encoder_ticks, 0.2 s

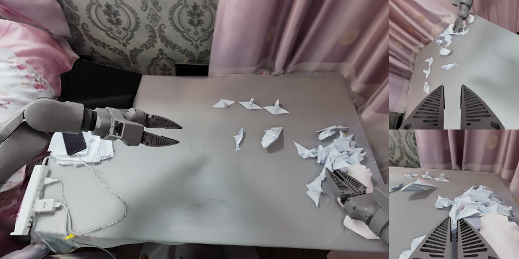R joints -88 -25 33 -109 22 -20 35, 452 -449 27, 85 19 -50, 22 -97 0, 12. L joints 21 56 35 -96 -9 -11 -62, 528 68 146, 18 -76 -62, -84 21 -50, 38. Camera 236 -21 716, 48 5 -88, 3 -100 -4
1052,1760,2423,811,2296,1815,2443,12,2286,2686,2447,950,1944,1923,1338,38

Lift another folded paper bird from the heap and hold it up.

1053,1760,2420,811,2296,1815,2442,12,2286,2686,2447,950,1944,1923,1338,37
